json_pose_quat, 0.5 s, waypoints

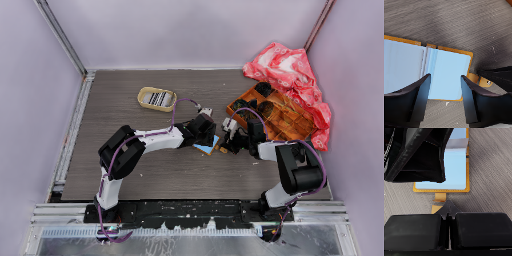R 287 -152 19, 37 77 -52, 88 -47 -7, 0. L 311 -79 26, 52 -37 -77, -35 -91 21, 55. Camera -158 -29 966, 49 1 -87, -1 -100 -2
{"right": {"position": [0.287, -0.152, 0.019], "rotation": [0.277, -0.755, -0.433, -0.407], "gripper": 0.000}, "left": {"position": [0.311, -0.079, 0.026], "rotation": [0.157, 0.931, -0.136, 0.301], "gripper": 0.055}}

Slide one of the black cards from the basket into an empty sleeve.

{"right": {"position": [0.280, -0.163, 0.041], "rotation": [0.264, -0.738, -0.458, -0.419]}, "left": {"position": [0.319, -0.074, 0.026], "rotation": [0.123, 0.931, -0.139, 0.314], "gripper": 0.056}}
